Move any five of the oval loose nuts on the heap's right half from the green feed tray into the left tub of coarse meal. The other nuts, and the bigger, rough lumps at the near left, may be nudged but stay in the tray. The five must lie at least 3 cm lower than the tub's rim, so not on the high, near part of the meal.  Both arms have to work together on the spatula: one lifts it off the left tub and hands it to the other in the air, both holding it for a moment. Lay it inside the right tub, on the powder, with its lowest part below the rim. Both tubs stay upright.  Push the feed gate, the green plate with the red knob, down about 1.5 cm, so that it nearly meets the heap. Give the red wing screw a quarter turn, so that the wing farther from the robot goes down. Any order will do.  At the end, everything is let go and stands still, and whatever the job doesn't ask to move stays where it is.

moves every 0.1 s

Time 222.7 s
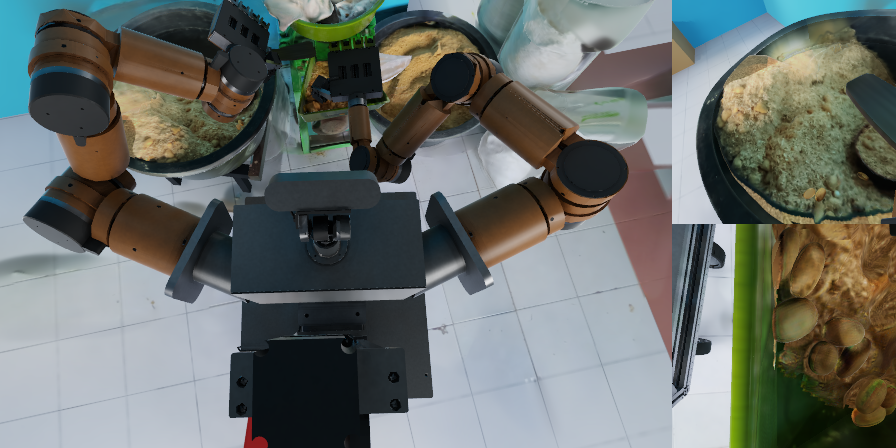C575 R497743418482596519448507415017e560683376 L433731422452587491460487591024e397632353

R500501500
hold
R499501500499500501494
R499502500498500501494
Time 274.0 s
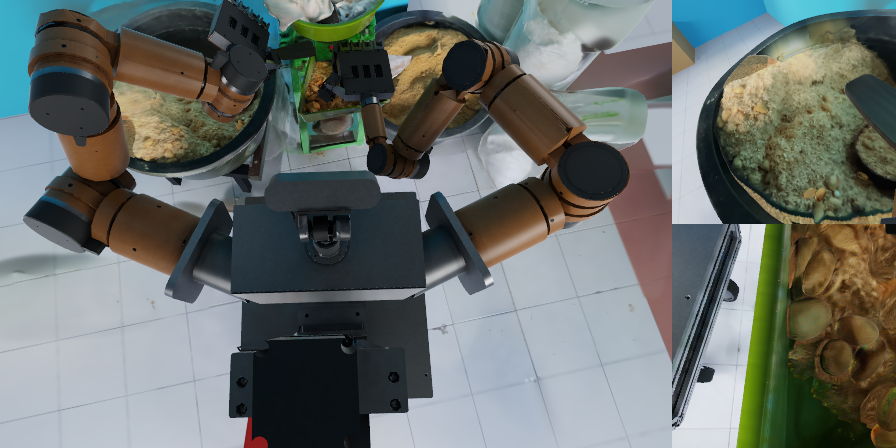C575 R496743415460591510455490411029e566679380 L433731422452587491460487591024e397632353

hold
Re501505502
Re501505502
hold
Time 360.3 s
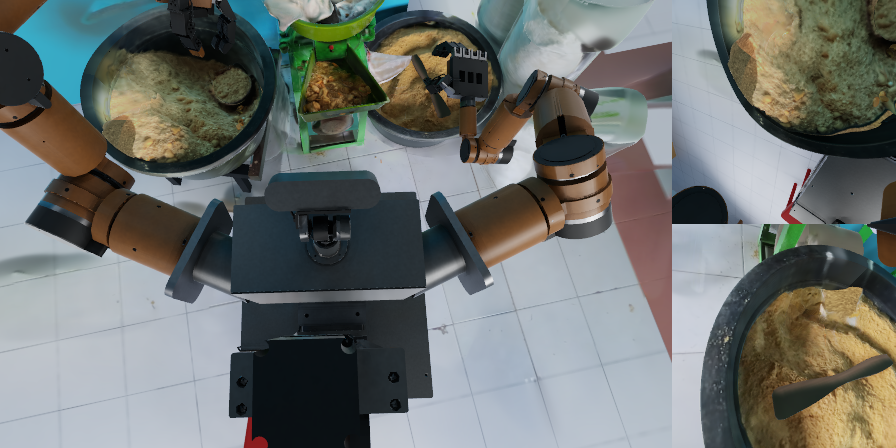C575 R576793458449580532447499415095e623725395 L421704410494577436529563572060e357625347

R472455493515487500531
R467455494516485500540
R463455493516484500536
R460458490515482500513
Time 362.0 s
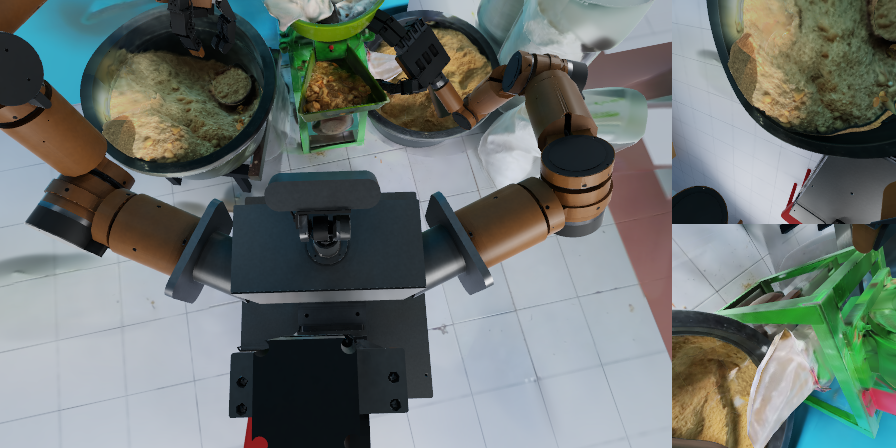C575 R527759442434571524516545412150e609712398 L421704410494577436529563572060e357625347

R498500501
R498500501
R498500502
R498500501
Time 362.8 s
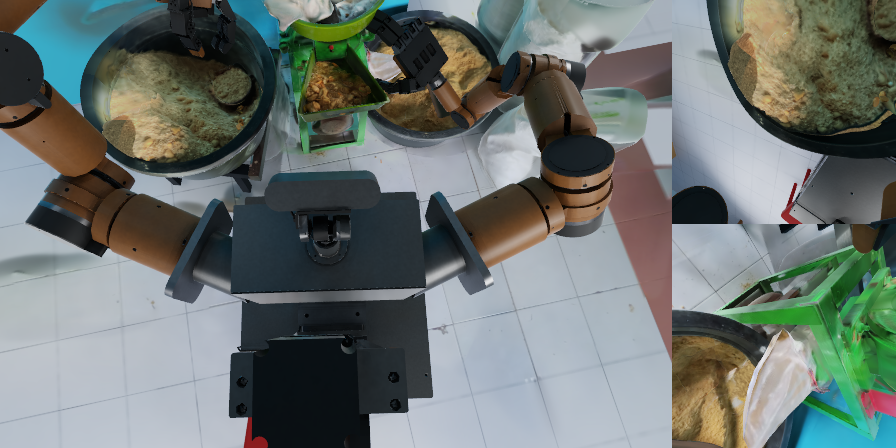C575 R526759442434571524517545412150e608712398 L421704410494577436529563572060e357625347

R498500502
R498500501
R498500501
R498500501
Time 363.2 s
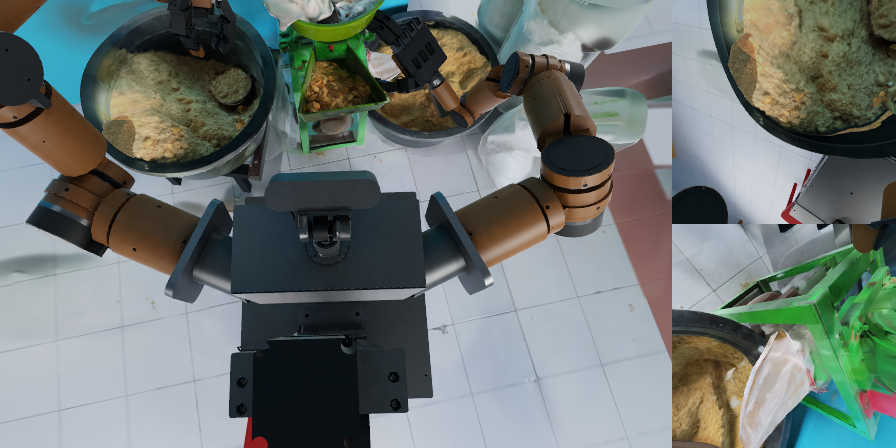C575 R525759443434571524517545412150e608712398 L421704410494577436529563572060e357625347

R497500501
R498499501
R498499501
R498500502
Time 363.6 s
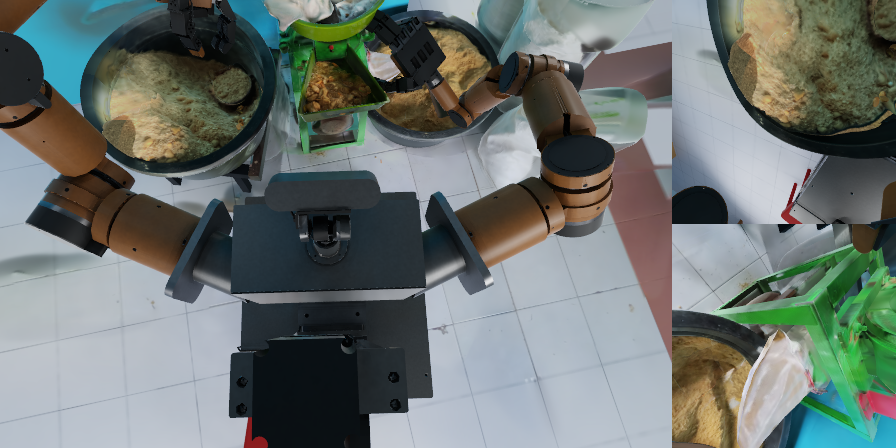C575 R524759443434571524517545412150e607712398 L421704410494577436529563572060e357625347

R498500502
R498500501
R498500501
R498500502
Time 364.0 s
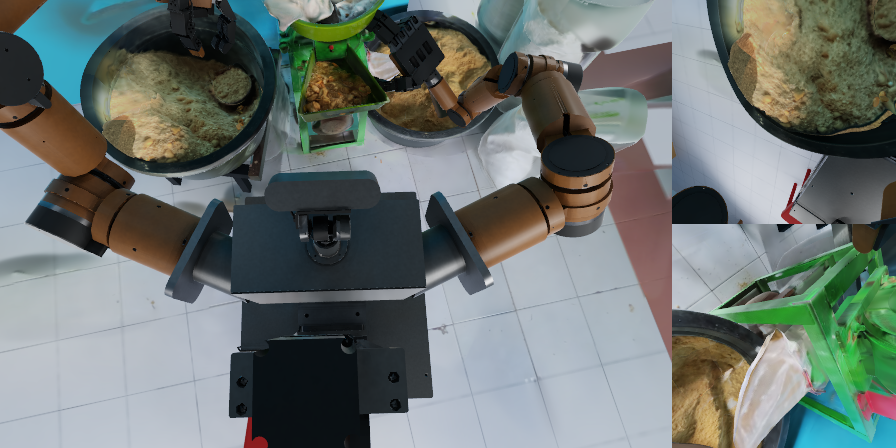C575 R523758444434571524517545412150e607712398 L421704410493577436529563572060e357625347

R497500502
R498500501
R499501500
R499501501
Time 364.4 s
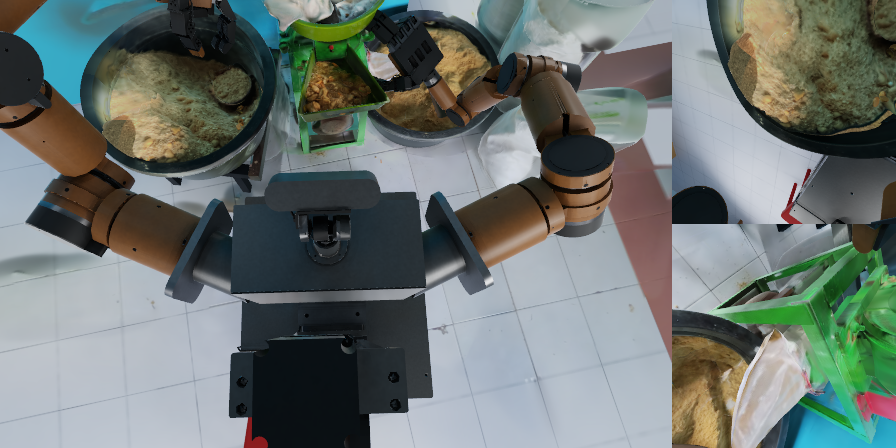C575 R523759444434571524517545412150e606713398 L421704410493577436529563572060e357625347

R498502501
R498502501
R499502501
R499502501
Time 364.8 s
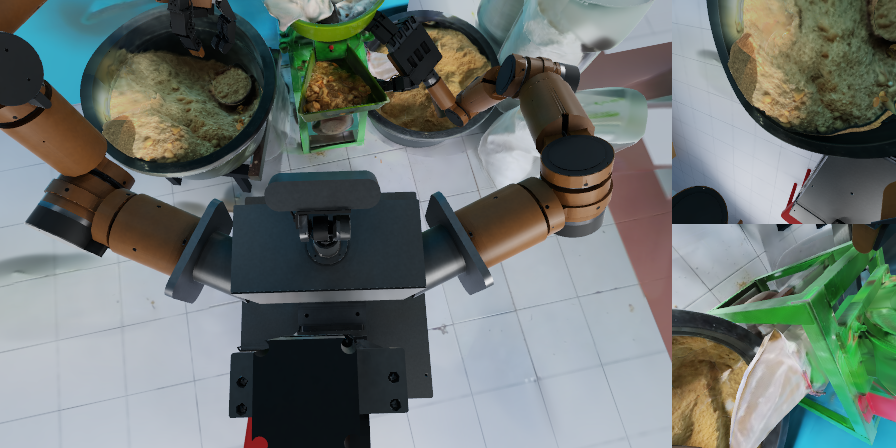C575 R522759444434571524517545412150e606714397 L421704410493577436529563572060e357625347

hold
R500501500
R500502500
R500502500
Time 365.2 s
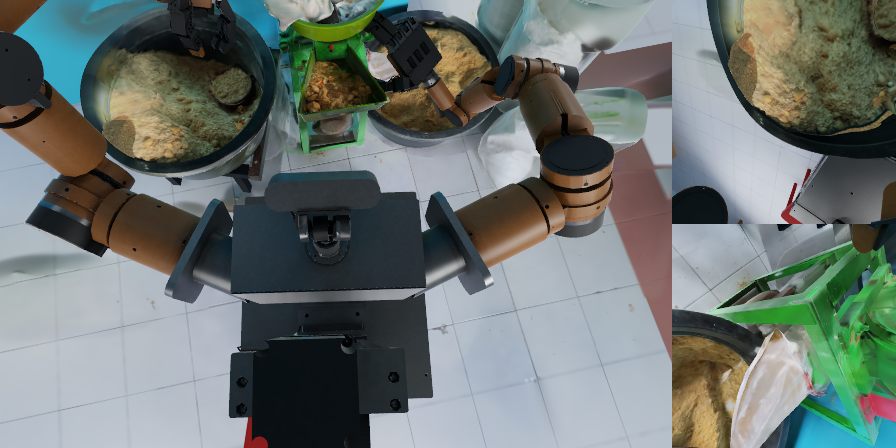C575 R522760444434571524517545412150e606714397 L421704410493577436529563572060e357625347

R500502500
R499502500
R499502500
R500502501
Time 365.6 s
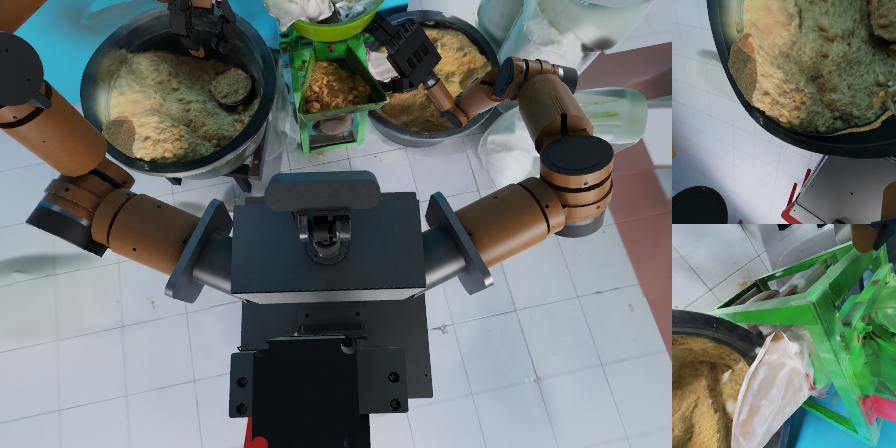C575 R522761444434571524517545412150e606715397 L421704410493577436529563572060e357625347

R500502501
R500502500
R500502500
R500502500
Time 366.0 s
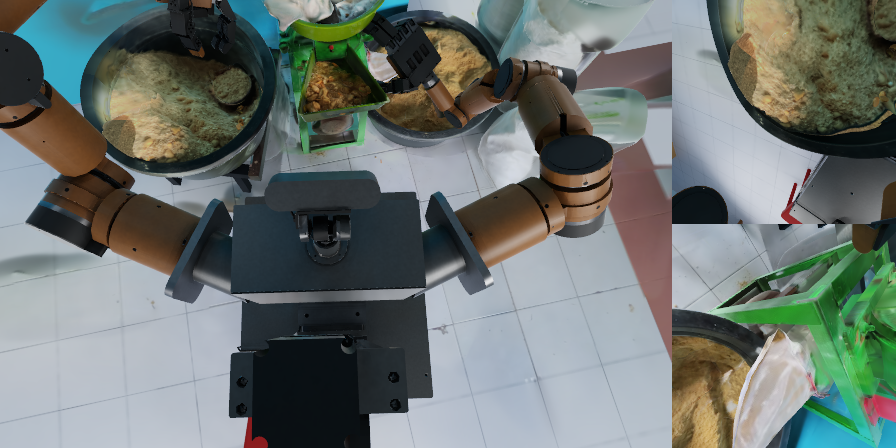C575 R522762445434571524517545412150e606716397 L421704410493577436529563572060e357625347

R500503500
R500503500
R499502500
R499502500
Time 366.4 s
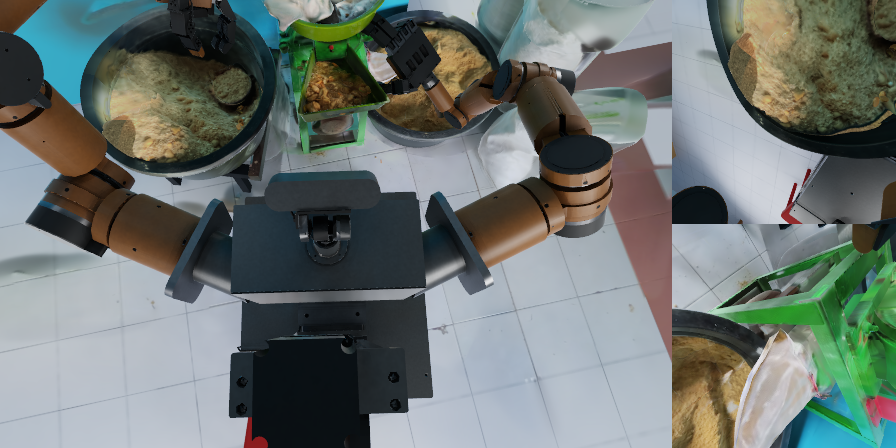C575 R522763444434571524517545412150e605717396 L421704410493577436529563572060e357625347

R500502500
R500501499
R500501499
R500501498
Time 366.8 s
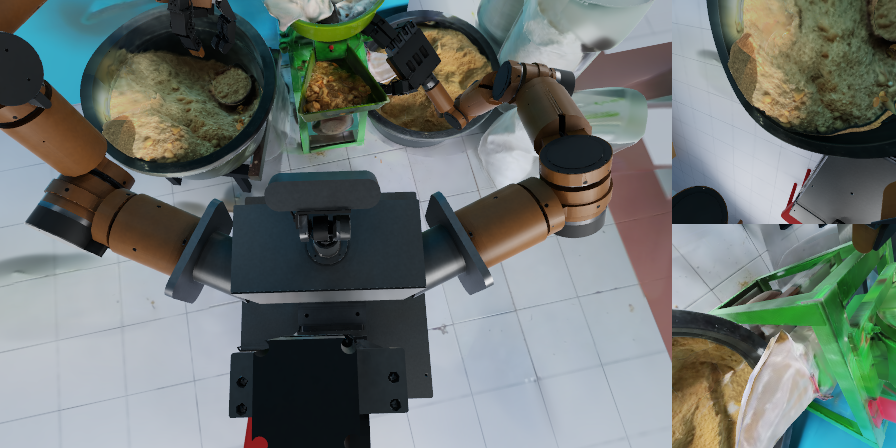C575 R522763444434571524517545412150e605718396 L421704410493577436529563572060e357625347

R500501498
R500500498
R499500498
R499500498
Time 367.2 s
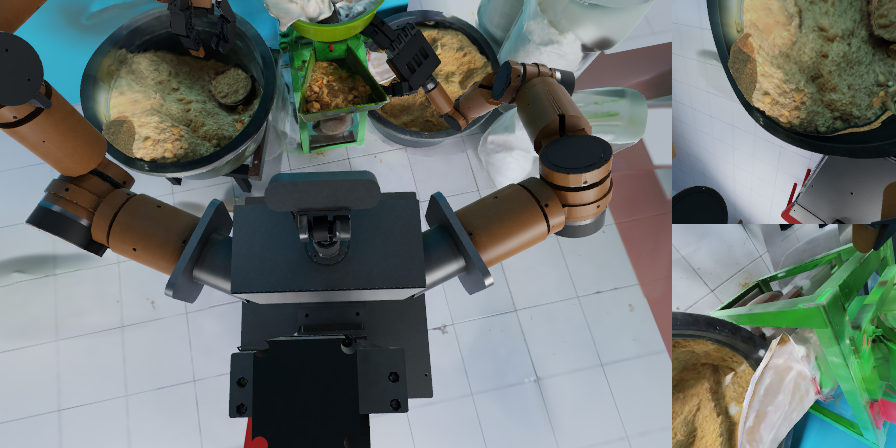C575 R522764443434571524516545412150e605718396 L421704410493577436529563572060e357625347

R500500498
R500500498
R500500498
R500500498
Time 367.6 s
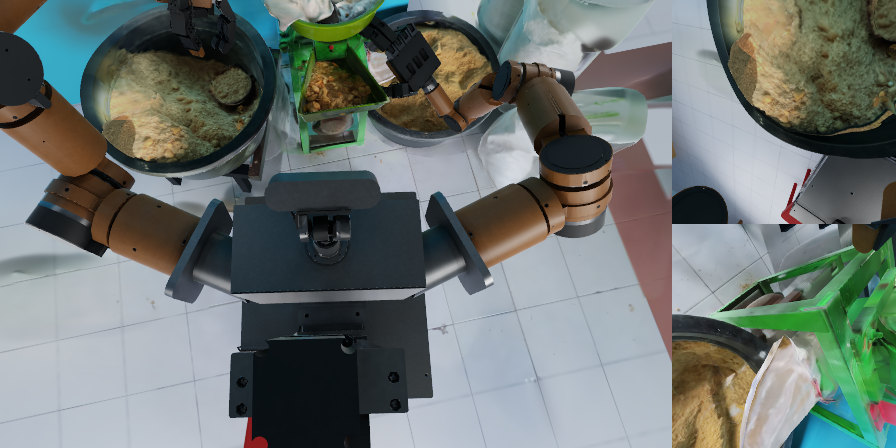C575 R522764442434571524516545412150e605718396 L421704410493577436529563572060e357625347

hold
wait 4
R500500499
R500500498
R500500497
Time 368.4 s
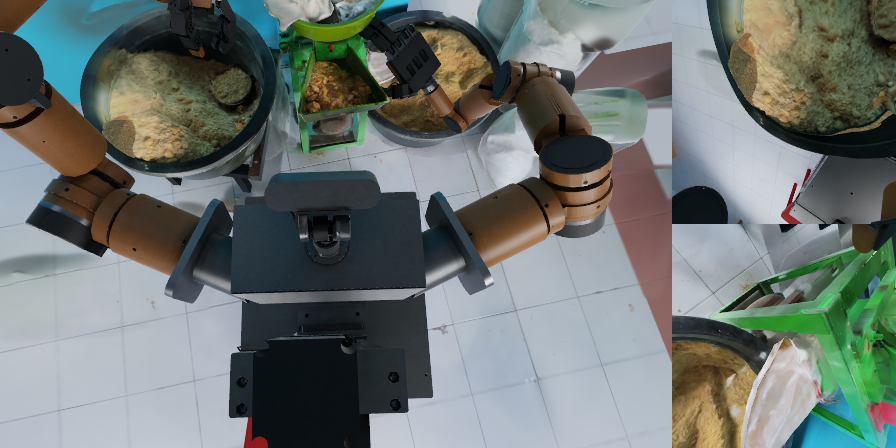C575 R522764441434571524516545412150e605717396 L421704410493577436529563572060e357625347

hold
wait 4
R501500500
R502500500
R503500500
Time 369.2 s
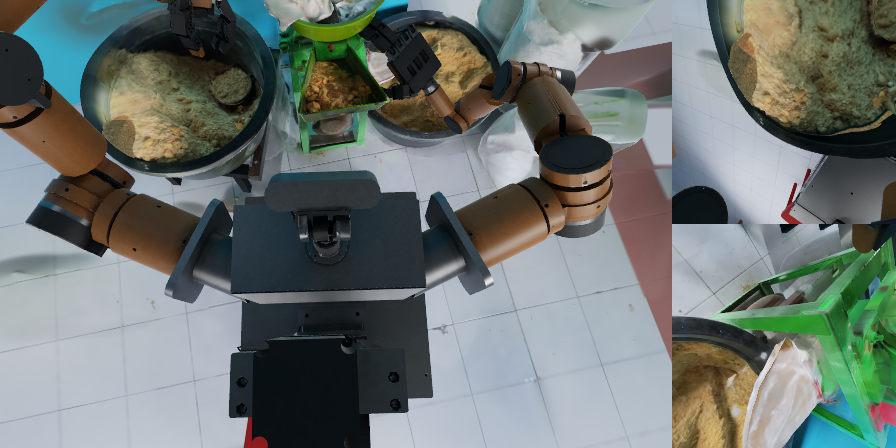C575 R522764441434571524516545412150e606717396 L421704410493577436529563572060e357625347

R503500500
R502500500
R502500500
R503500500
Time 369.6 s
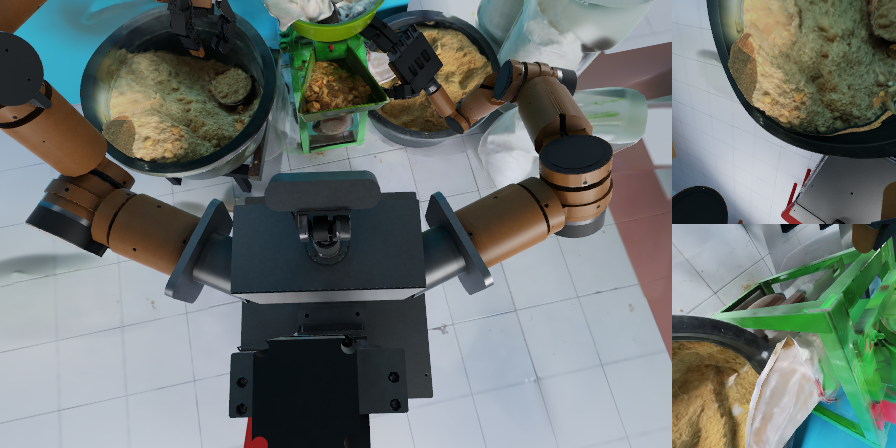C575 R523764441434571524516545412150e606717396 L421704410493577436529563572060e357625347

R503500500
R502500500
R502500500
R503500500
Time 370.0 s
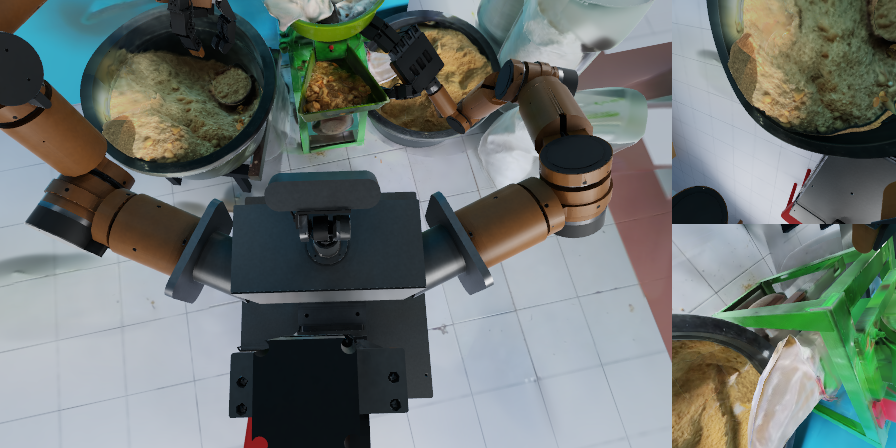C575 R524764441434571524516545412150e607717396 L421704410493577436529563572060e357625347

R503500500
R502500500
R502500500
R502500500
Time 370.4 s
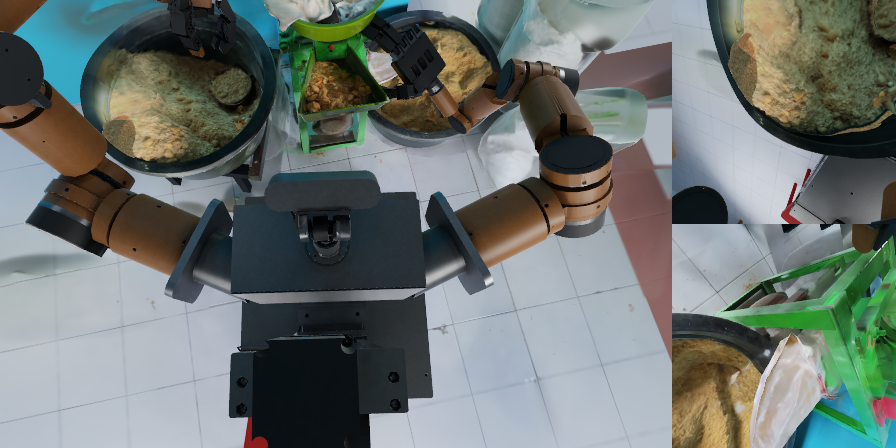C575 R525764441434571524516545412150e607717397 L421704410493577436529563572060e357625347

R502499500
R502498500
R502498501
R502499501
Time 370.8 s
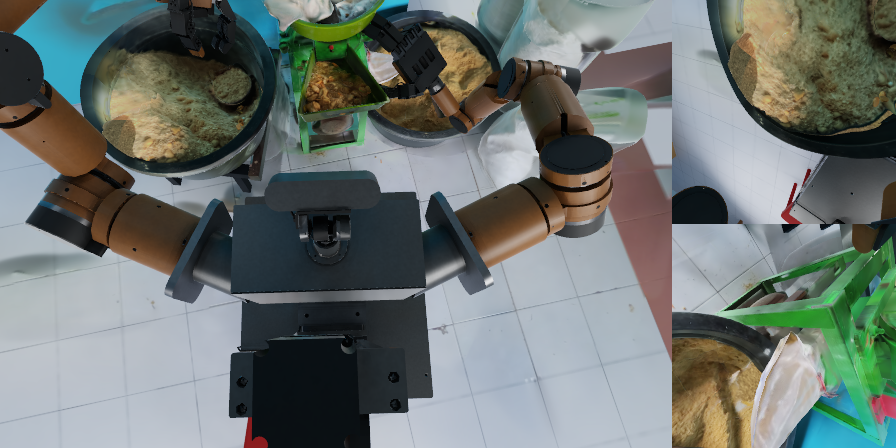C575 R526763441434571524516545412150e608716397 L421704410493577436529563572060e357625347

R502499500
R502498500
hold
R500499500e506501501
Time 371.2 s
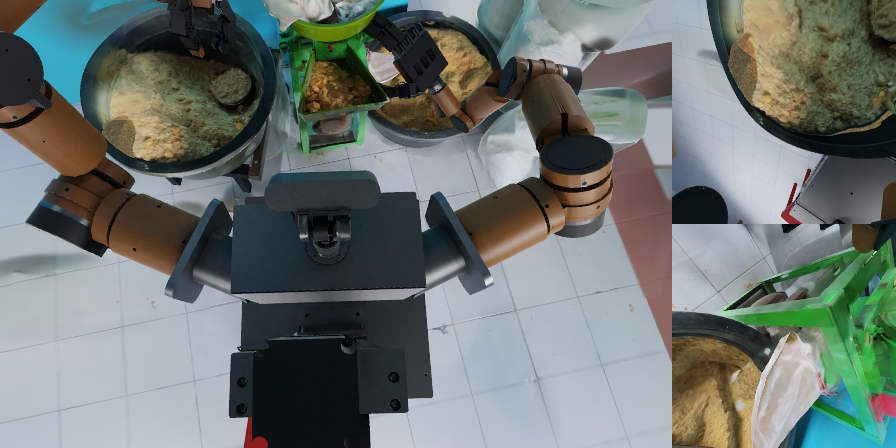C575 R527762441434571524516545412150e608716397 L421704410493577436529563572060e357625347

R500498500e506501501
R501497501
R501498501
R501498501
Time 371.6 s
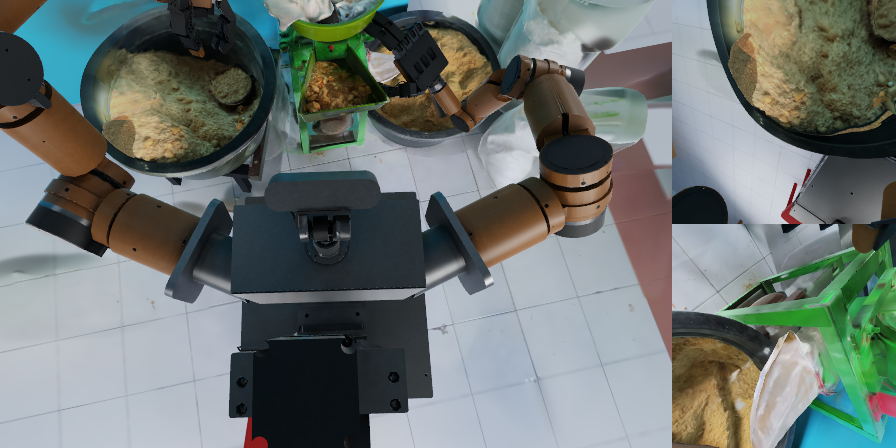C575 R527761441434571524517545412150e610715398 L421704410493577436529563572060e357625347

R500498500
R500498500
R500498500
R500498500
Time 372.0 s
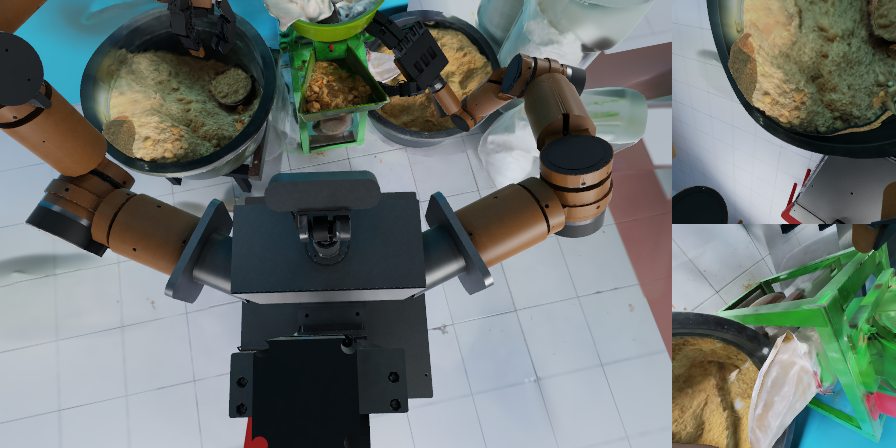C575 R527760441434571524516545412150e610714398 L421704410493577436529563572060e357625347

R500498500
R501498501
R501497501
R500497500
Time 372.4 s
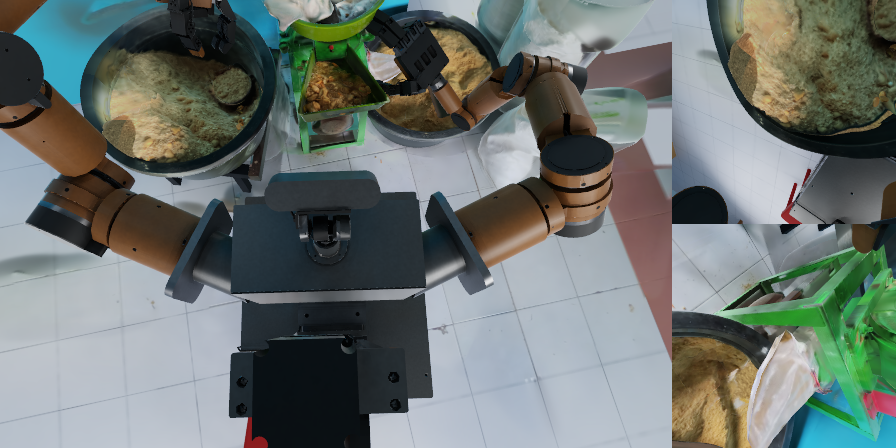C575 R527759441434571524516545412150e610713398 L421704410493577436529563572060e357625347

R500498500
R500498500
hold
R500499501
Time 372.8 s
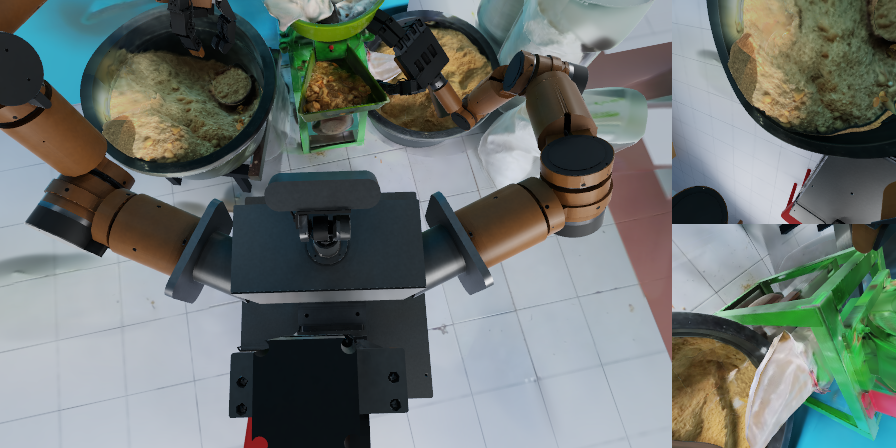C575 R527759441434571524516545412150e610712398 L421704410493577436529563572060e357625347

R499498501
R499498500
R499498500
R499498501
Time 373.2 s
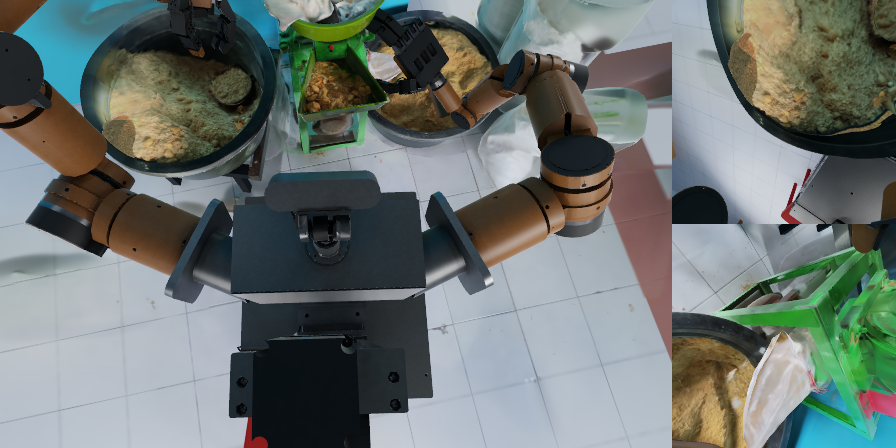C575 R526758441434571524516545412150e610712398 L421704410493577436529563572060e357625347

R499498501
Re504502500
R499500500e504503500
R498500501
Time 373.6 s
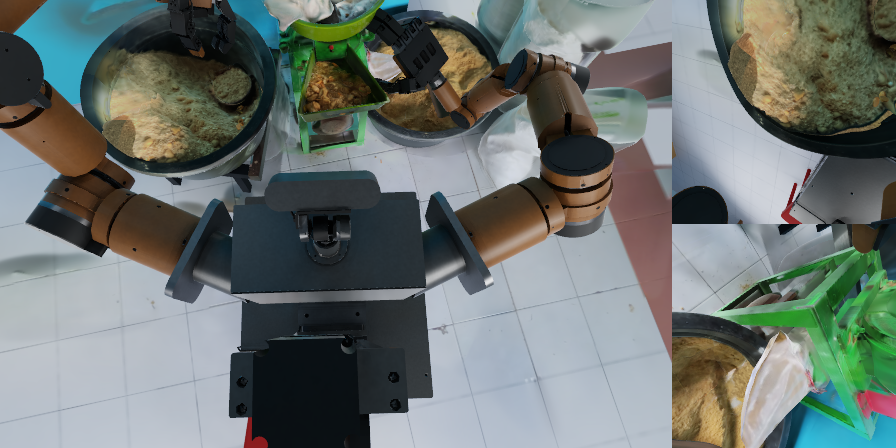C575 R526757441434571524517545412150e611711399 L421704410493577436529563572060e357625347

R498500501
R498500501
R498500501
R498500500
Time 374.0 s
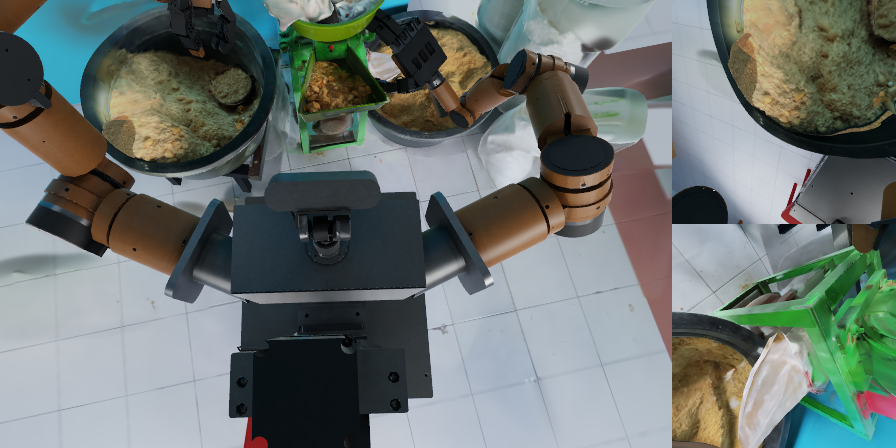C575 R525757442434571524517545412150e611712398 L421704410493577436529563572060e357625347

R497500500
R498500500
R498500500
R498500501
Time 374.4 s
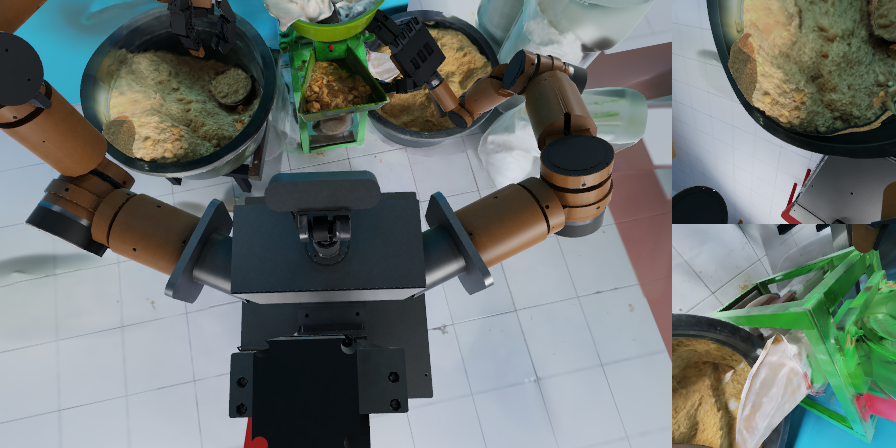C575 R524757442434571524517545412150e610712398 L421704410493577436529563572060e357625347

R498500501
R498500500
R498500500
R498500501
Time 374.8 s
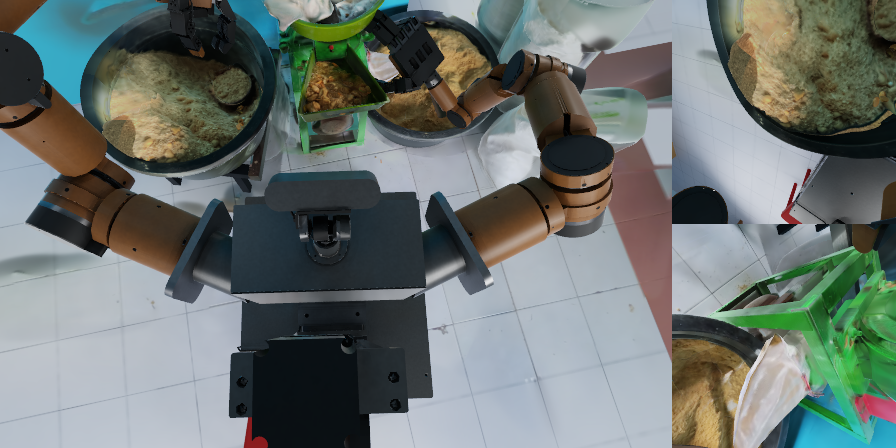C575 R523757442434571524517545412150e610712398 L421704410493577436529563572060e357625347

R497500501
R498500500
R499501500
R499502501
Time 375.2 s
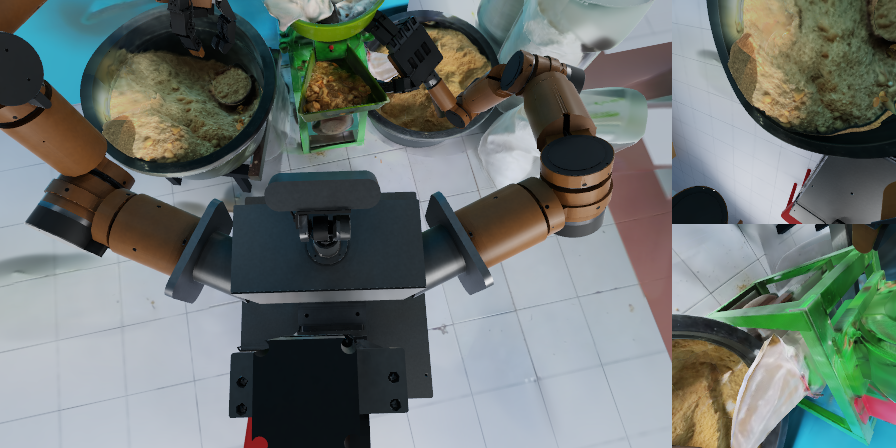C575 R522758442434571524517545412150e609712398 L421704410493577436529563572060e357625347

R500502500
R500502500
R499502500
R499502500
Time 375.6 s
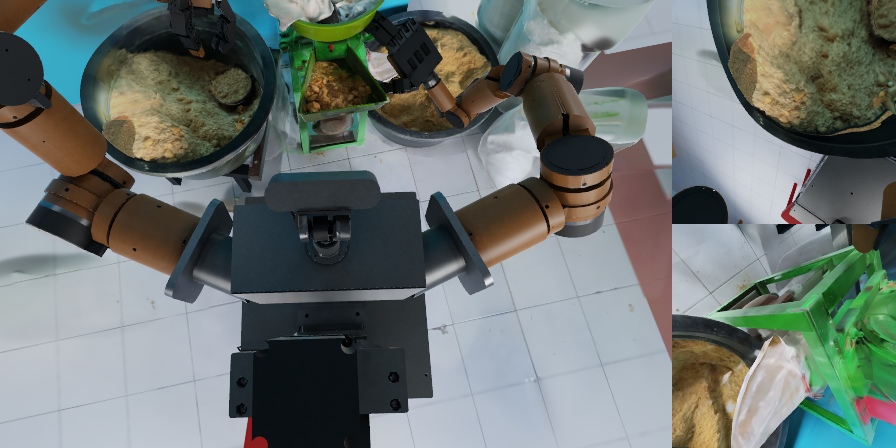C575 R522758442434571524517545412150e609713398 L421704410493577436529563572060e357625347

R500503500
R500502500
R500502500
R500502500
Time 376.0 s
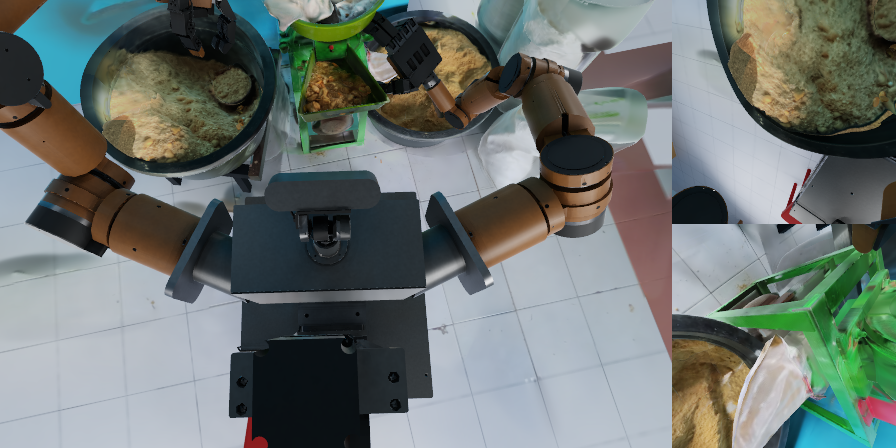C575 R522759442434571524517545412150e608714398 L421704410493577436529563572060e357625347

R500502500
R500502500
R500503500
R500503500
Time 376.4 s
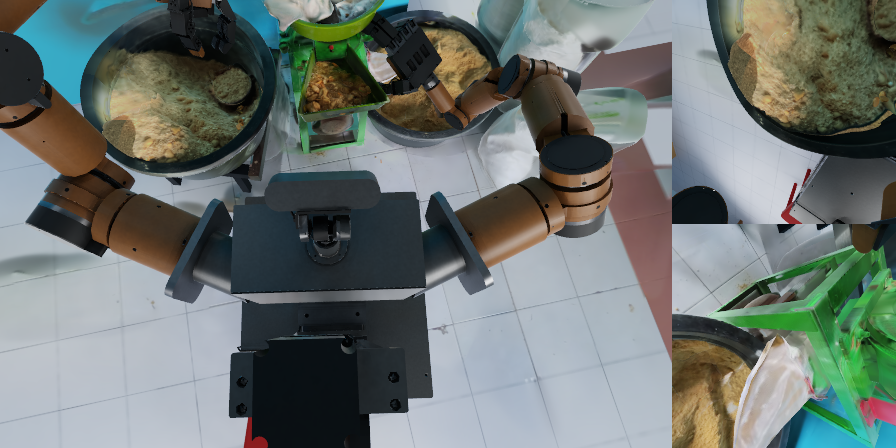C575 R522760442434571524517545412150e608715397 L421704410493577436529563572060e357625347

R500502500
R500502500
R500502500
R500502500
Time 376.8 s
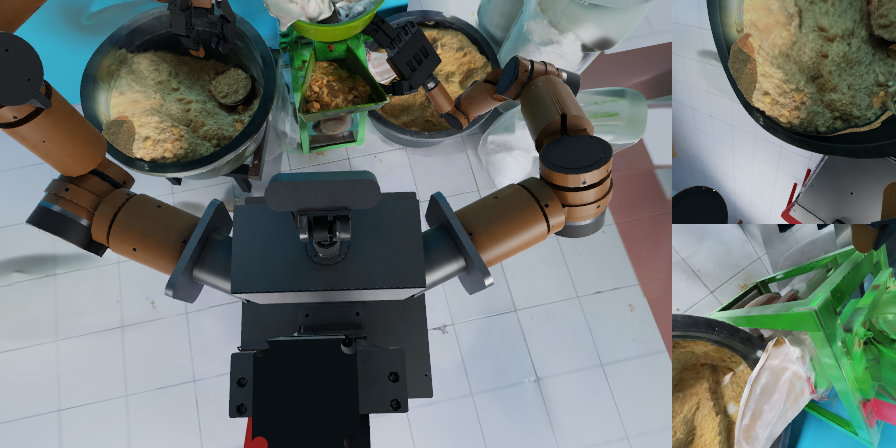C575 R522761442434571524517545412150e608716397 L421704410493577436529563572060e357625347

R500502500
R500503500
R500503500
R500502500
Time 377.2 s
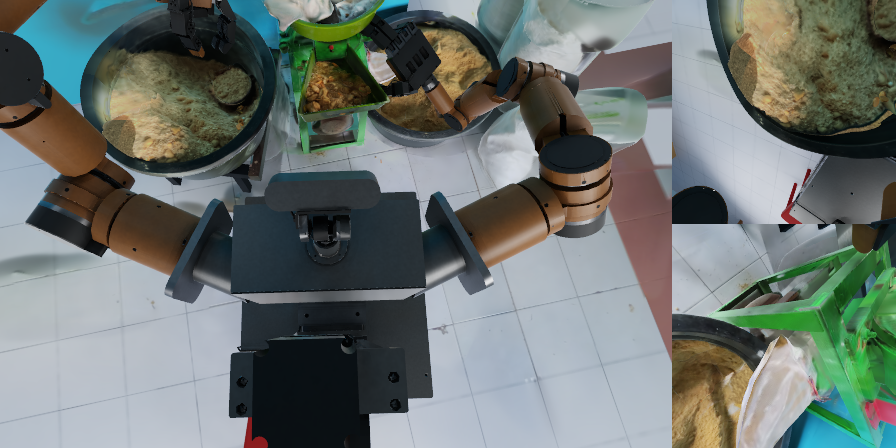C575 R522762442434571524517545412150e608717397 L421704410493577436529563572060e357625347

R500502500
hold
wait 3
R500501499
hold
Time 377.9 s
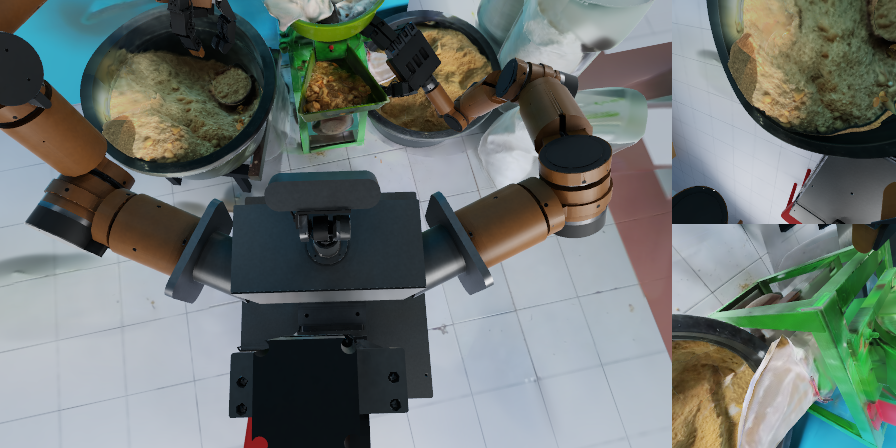C575 R522763442434571524517545412150e608717397 L421704410493577436529563572060e357625347

R500501499
R500502499
R500503499
R500502499
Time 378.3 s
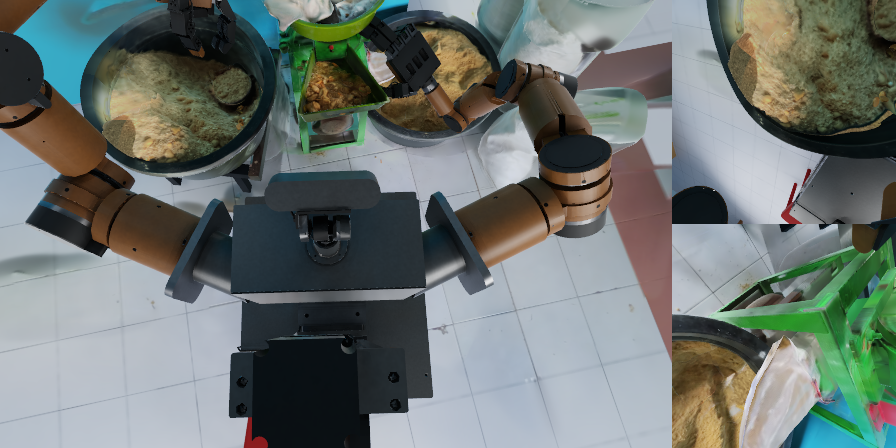C575 R522764442434571524517545412150e608718397 L421704410493577436529563572060e357625347

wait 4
R499500499
R499500498
hold
hold
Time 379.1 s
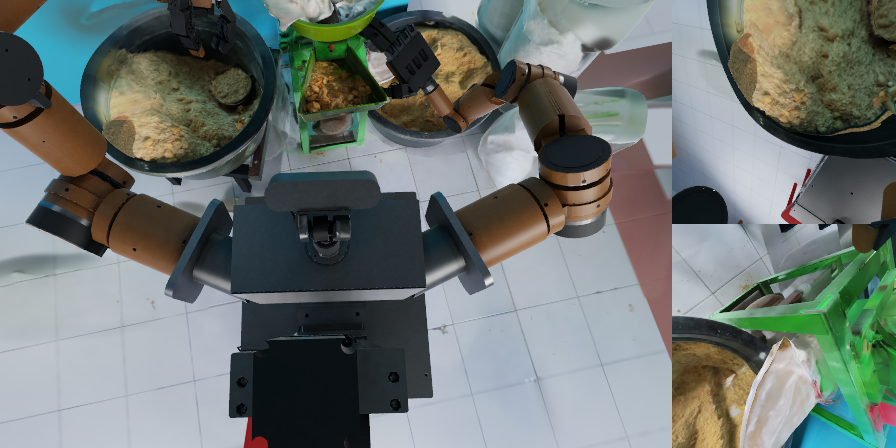C575 R522764441434571524516545412150e608718397 L421704410493577436529563572060e357625347

R508500499
R516500499
R522498497503496498500
R526495493504492497500
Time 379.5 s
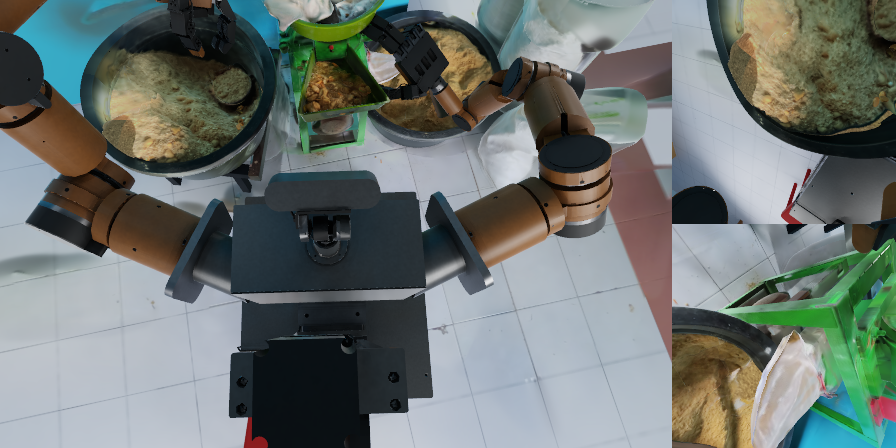C575 R529763440434572523521547414150e612716397 L421704410493577436529563572060e357625347

R518489487508483494500
R508484481512474492500
R496487484510478493500
R486492487508484494500
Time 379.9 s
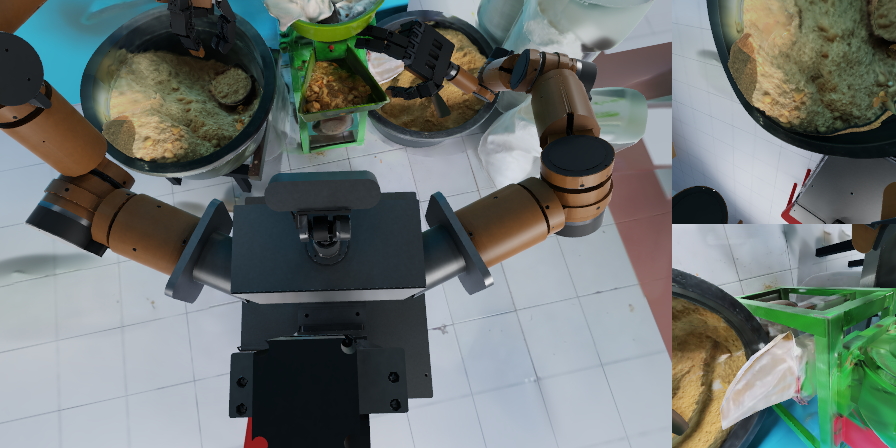C575 R530758432435576511552554434150e613711399 L421704410493577436529563572060e357625347

R484495493504491497500
R485498501
R492499501
hold
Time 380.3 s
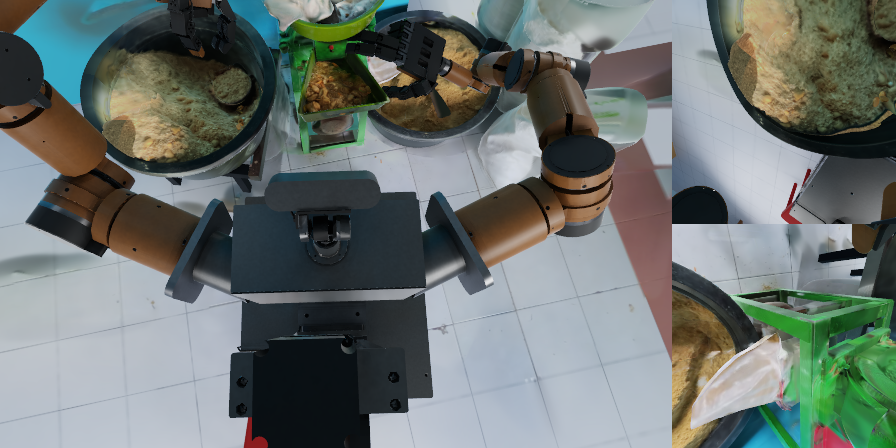C575 R526757431436576510556555438150e610710398 L421704410493577436529563572060e357625347

hold
hold
R499501500
R498502500
R498502500
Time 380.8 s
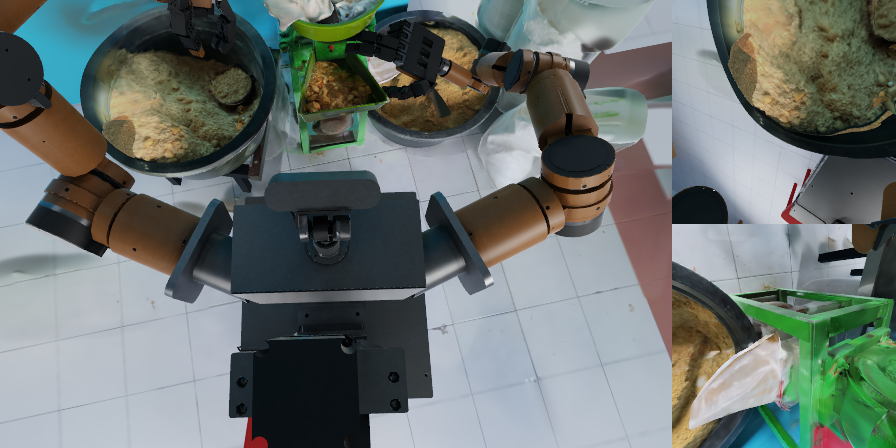C575 R525757431436576510556555438150e610711398 L421704410493577436529563572060e357625347

R498501500
R498501500
R498502501
R499502500
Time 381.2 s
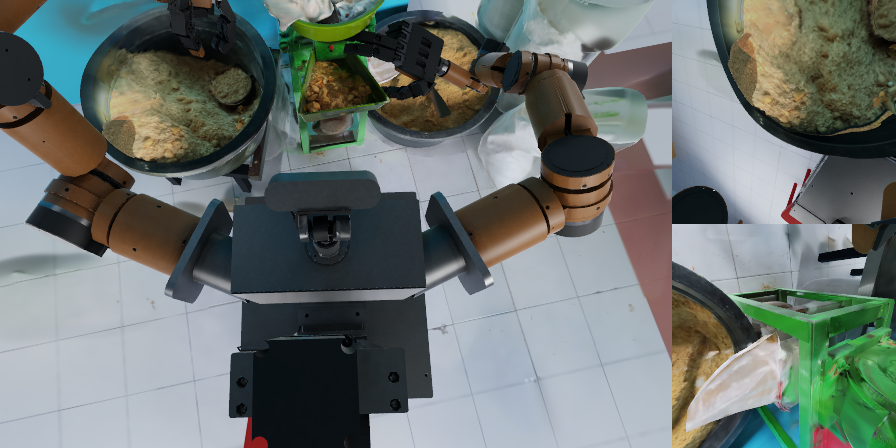C575 R525758432436576510556555438150e609711398 L421704410493577436529563572060e357625347

R499501500
R498502500
R498502500
R498502501
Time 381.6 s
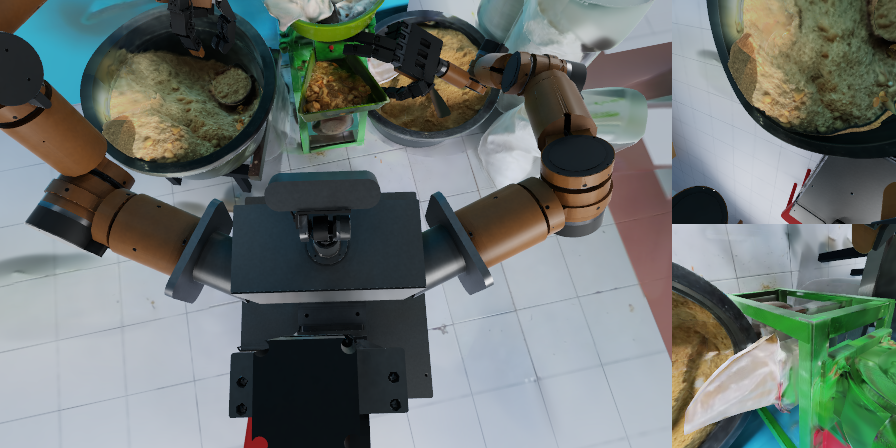C575 R524758432436576510556555438150e609712398 L421704410493577436529563572060e357625347

R498502501
R498502500
R499502500
R499502500
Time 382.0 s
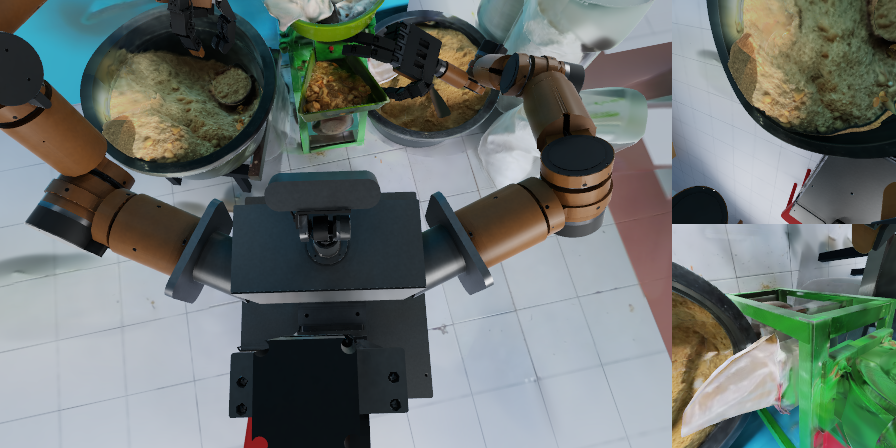C575 R524759432436576510556555438150e608713398 L421704410493577436529563572060e357625347

R499502500
R500503500
R500503500
R500502500
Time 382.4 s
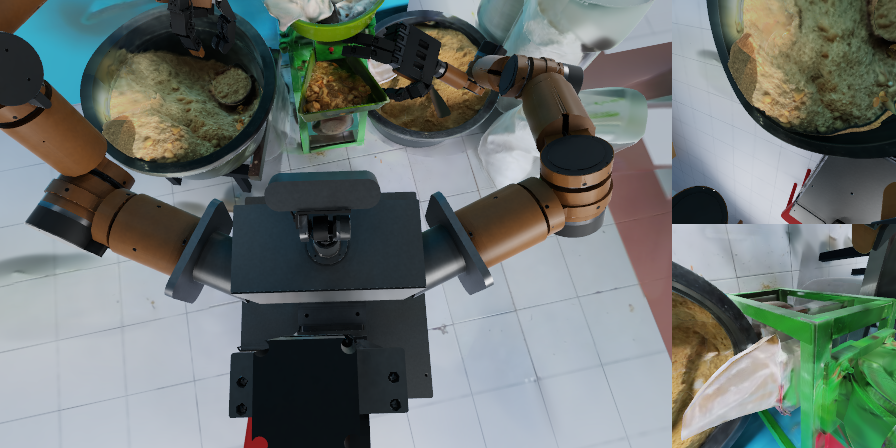C575 R523760432436576510556555438150e608714397 L421704410493577436529563572060e357625347

R500502500
R500502500
R500502500
R500503500
